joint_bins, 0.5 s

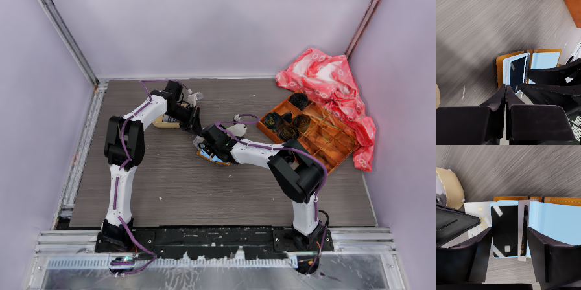R joints 45 110 68 -11 28 77, 363 -4 43, 70 5 -71, -45 -74 -50, 56. L joints -18 135 108 -47 45 -1, 413 50 49, -3 -74 -68, -38 -62 69, 0. Camera -158 -29 966, 49 1 -87, -1 -100 -2

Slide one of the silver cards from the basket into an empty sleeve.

129 129 129 125 130 128 159 128 128 128 128 128 128 0
